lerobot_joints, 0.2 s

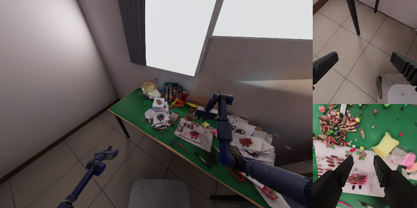R joints -40 93 104 -79 -11 103 4, 660 -379 95, 12 -5 -99, -32 -95 1, 32. L joints 75 88 -78 -81 8 45 -17, 463 437 -138, 56 1 -83, 1 -100 0, 82. Base. Camera 176 -1 746, 72 3 -69, 2 -100 -2
{"right_j1.pos": -40.5, "right_j2.pos": 92.8, "right_j3.pos": 103.9, "right_j4.pos": -79.1, "right_j5.pos": -11.4, "right_j6.pos": 102.5, "right_j7.pos": 4.4, "right_grip.pos": 39, "left_j1.pos": 75.0, "left_j2.pos": 88.5, "left_j3.pos": -78.4, "left_j4.pos": -81.2, "left_j5.pos": 8.4, "left_j6.pos": 45.4, "left_j7.pos": -16.8, "left_grip.pos": 100, "forward.pos": 0.0, "left.pos": 0.0, "turn_left.pos": 0.0}

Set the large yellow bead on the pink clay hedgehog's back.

{"right_j1.pos": -37.5, "right_j2.pos": 96.5, "right_j3.pos": 113.4, "right_j4.pos": -68.5, "right_j5.pos": -19.4, "right_j6.pos": 96.3, "right_j7.pos": 3.9, "right_grip.pos": 38, "left_j1.pos": 75.0, "left_j2.pos": 88.5, "left_j3.pos": -78.4, "left_j4.pos": -81.2, "left_j5.pos": 8.4, "left_j6.pos": 45.4, "left_j7.pos": -16.8, "left_grip.pos": 100, "forward.pos": 0.0, "left.pos": 0.0, "turn_left.pos": 0.0}
